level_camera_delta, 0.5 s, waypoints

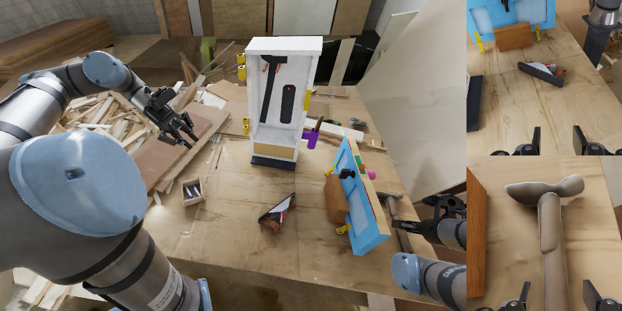R 507 698 254, 2 89 46, 97 10 -24, 55. L -185 432 463, 63 70 -33, -46 0 -89, 35. Camera 734, -8 74 67, 99 10 0

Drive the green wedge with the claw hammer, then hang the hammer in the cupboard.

R500516508500500500499 L500500500500500500501
